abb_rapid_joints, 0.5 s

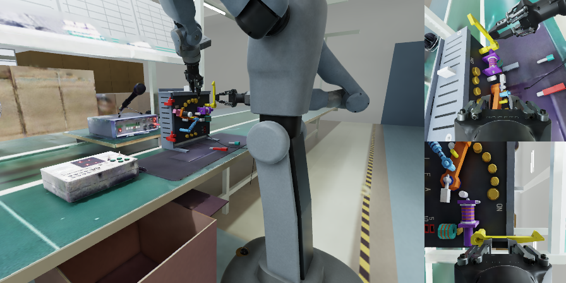R joints -97 67 22 133 -78 -19 -1, 427 -212 250, 100 2 -2, 2 0 100, 28. L joints -77 -50 111 -129 -70 17 4, 409 -13 281, 37 -56 -74, -88 6 -48, 35. Camera -273 801 309, 57 -79 -24, -81 -59 0
T_ROB_R: MoveAbsJ [-97.0,67.2,22.5,132.7,-77.6,-18.6,-0.6], vmax, fine, tool0;
T_ROB_R: g_MoveTo 27.8;
T_ROB_L: MoveAbsJ [-77.2,-50.3,111.1,-128.7,-70.5,17.4,4.0], vmax, fine, tool0;
T_ROB_L: g_MoveTo 34.5;

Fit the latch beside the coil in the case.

T_ROB_R: MoveAbsJ [-93.9,67.3,22.2,131.6,-77.2,-18.4,-2.3], vmax, fine, tool0;
T_ROB_R: g_MoveTo 0.0;
T_ROB_L: g_MoveTo 34.7;
